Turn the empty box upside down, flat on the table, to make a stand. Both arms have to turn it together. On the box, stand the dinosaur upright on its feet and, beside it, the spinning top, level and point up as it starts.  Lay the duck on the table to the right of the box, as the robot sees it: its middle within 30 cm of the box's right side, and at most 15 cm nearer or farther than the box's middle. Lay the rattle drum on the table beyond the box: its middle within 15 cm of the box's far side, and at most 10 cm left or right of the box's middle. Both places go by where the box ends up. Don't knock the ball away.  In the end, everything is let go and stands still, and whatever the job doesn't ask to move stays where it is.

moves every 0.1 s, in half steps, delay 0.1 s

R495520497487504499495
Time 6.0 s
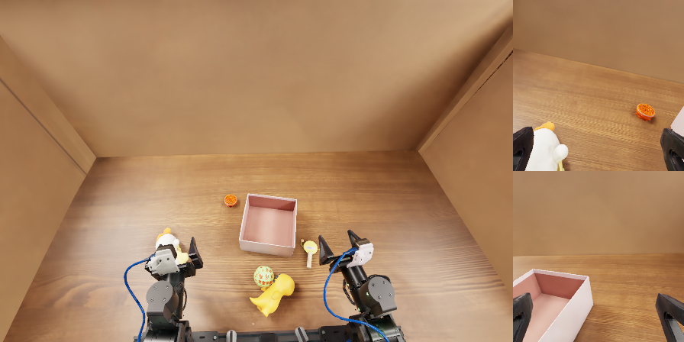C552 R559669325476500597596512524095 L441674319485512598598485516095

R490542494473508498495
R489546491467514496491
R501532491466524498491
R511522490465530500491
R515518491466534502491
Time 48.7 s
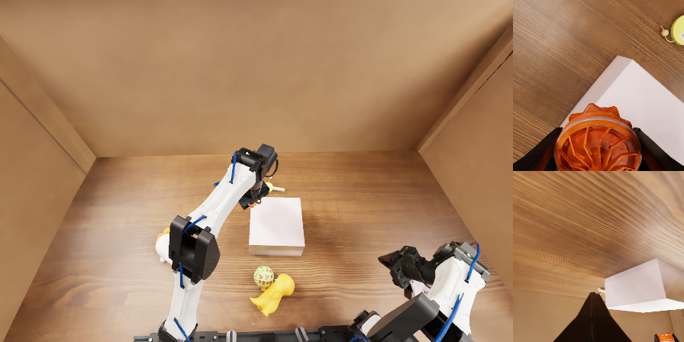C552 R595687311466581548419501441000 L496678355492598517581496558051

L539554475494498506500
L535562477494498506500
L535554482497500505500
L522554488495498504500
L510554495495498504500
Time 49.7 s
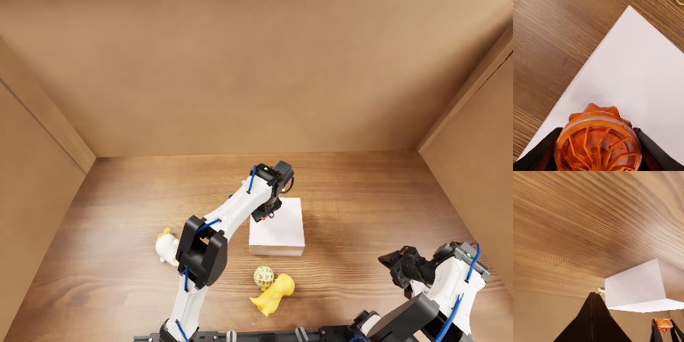C552 R595687311466581548419501441000 L504689350490598516582499557051

L505544496
L505544496
L503540495
L504534493
L505528496
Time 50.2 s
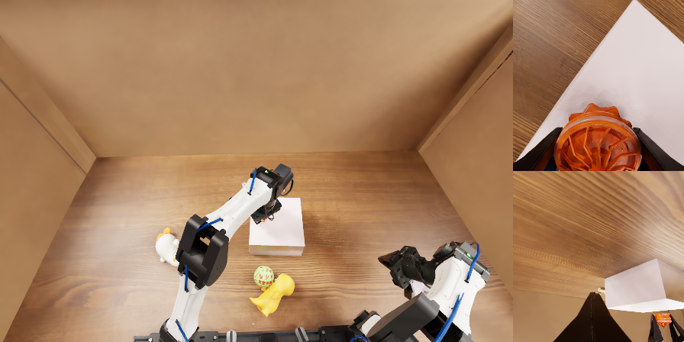C552 R595687311466581548419501441000 L504692350490598516582500557051

L505526496
L505526496
L505526496
L503524495
L502522497
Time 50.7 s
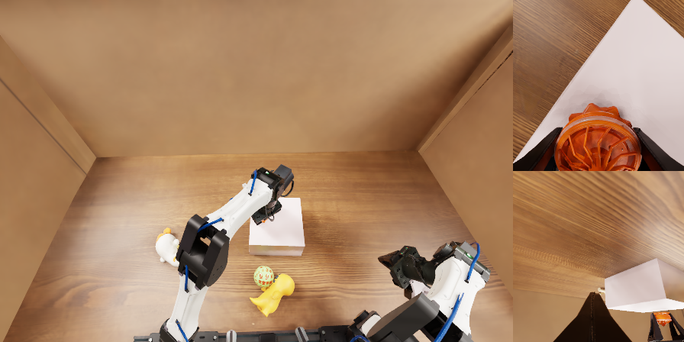C552 R595687311466581548419501441000 L504692350490598516582499557051

L501520498
L500518500
L500514500
L500508500
hold
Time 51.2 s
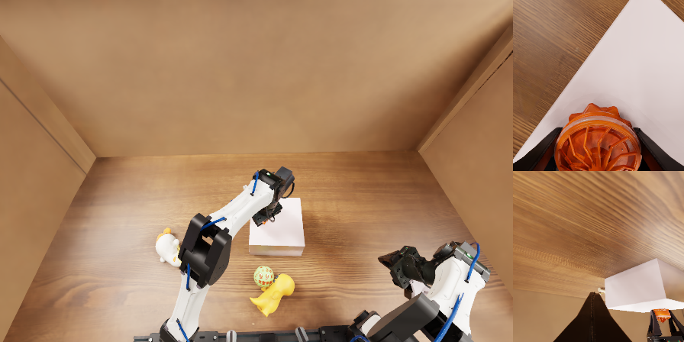C552 R595687311466581548419501441000 L504695349489598514582501558051

hold
hold
L500500500500502500532
L500500500500502500532
L500500500500502500516
hold
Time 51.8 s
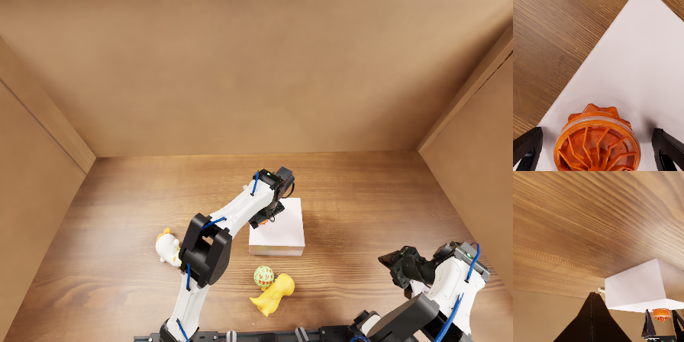C552 R595687311466581548419501441000 L504695349489598514582501558082

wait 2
L500458496
L501418494
L493384496507498497513
L483374501513496494513
L452404494513494494507
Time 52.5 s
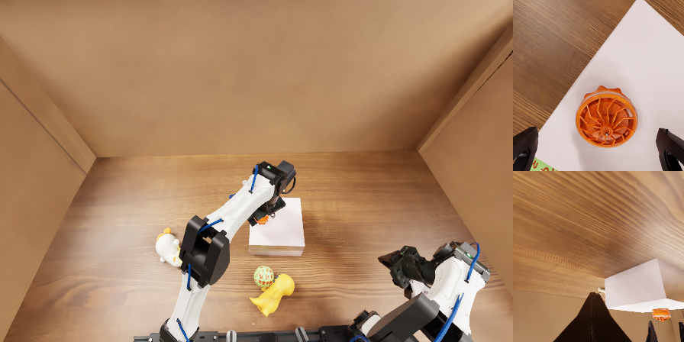C552 R595687311466581548419501441000 L503685347487598512582505557091

L431420497520492491500
L411432492519490493500
L429446496513492494500
L431464493512494496500
L427478488512496496500
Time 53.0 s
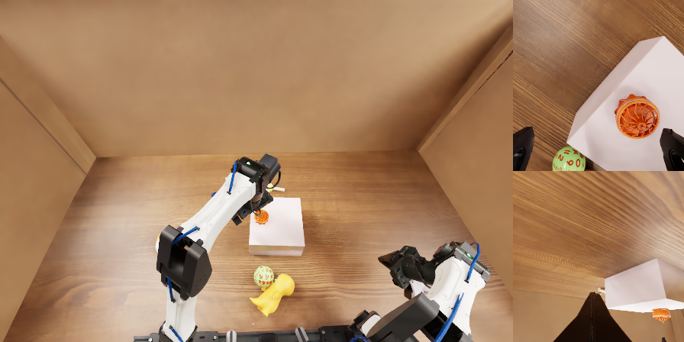C552 R595687311466581548419501441000 L492676345488598517579499561095

L408480481512494496500
L430470487512496496500
L434474485514496497500
L432486481514496497500
L414492475514494497500
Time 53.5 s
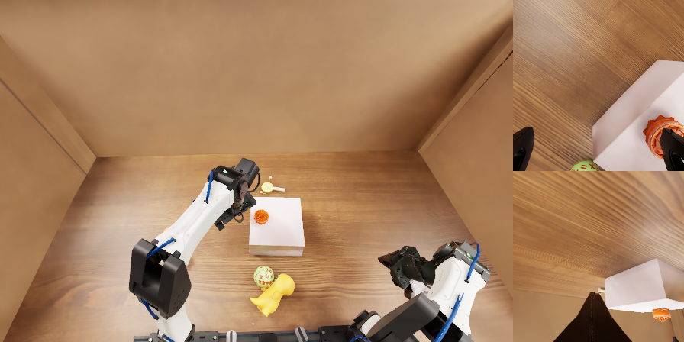C552 R595687311466581548419501441000 L478677343488597521576495564095

L435484483513496498500
L439486481512496500500
L434494478512496500500
L416500472513492501500
L439490481512496500500
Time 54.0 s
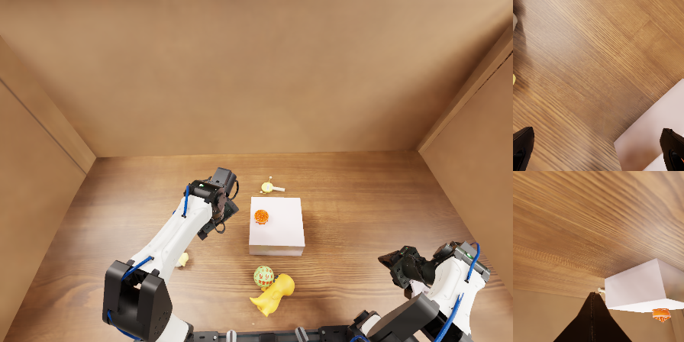C552 R595687311466581548419501441000 L464681338487596525573492568095

L440492479511496502500
L433498480511496505500
L417504470510494506500
L442494480511496505500
L442494480510496506500
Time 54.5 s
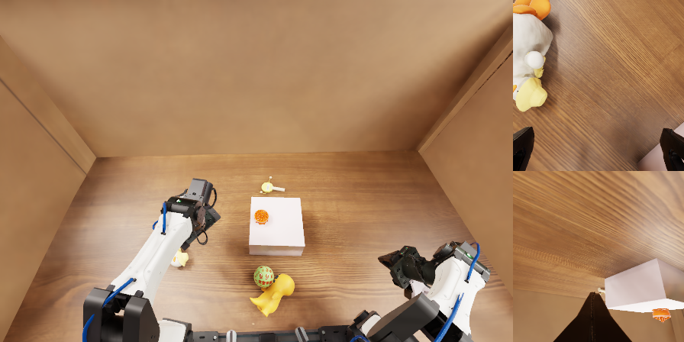C552 R595687311466581548419501441000 L451684333484595528569491571095

L434498478510496506500
L417504470510494506500
L441496478509498505500
L445496478509500505500
L443500481510500504500
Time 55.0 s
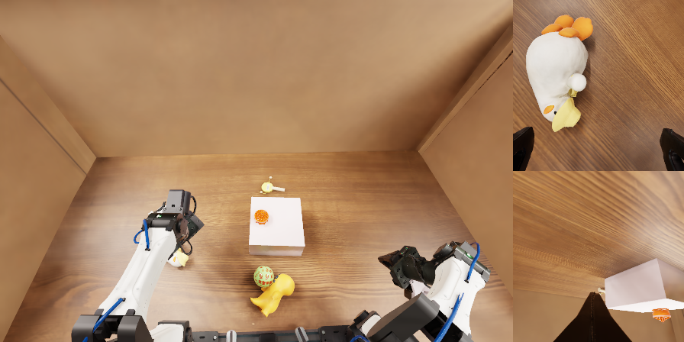C552 R595687311466581548419501441000 L437688328478593531566490574095

L439502477508498502500
L450500481508500502500
L471494489507504500500
L482498496506504499500
L485502502508504498500
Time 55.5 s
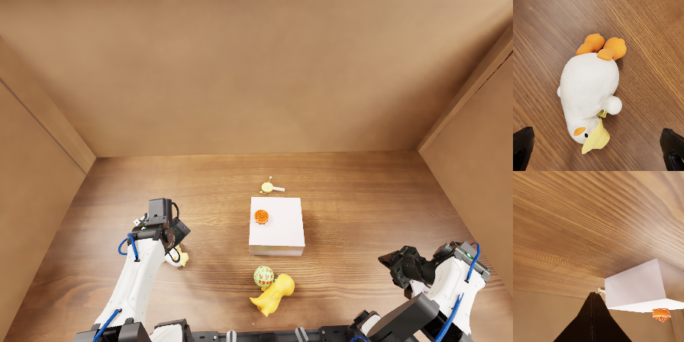C552 R595687311466581548419501441000 L427690325475591531564491577095

L485506502507502497500
L488504500505502496500
L492504502505502496500
L492506502504502498500
L490506501
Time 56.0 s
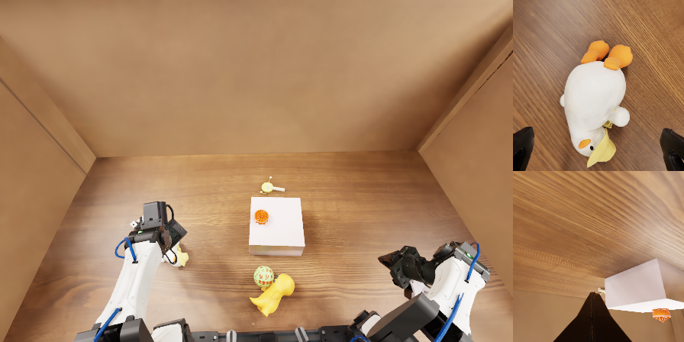C552 R595687311466581548419501441000 L424693325474591533564490576095

L489508503
L493506503
hold
L500498500503502495500
L499496502505502496500
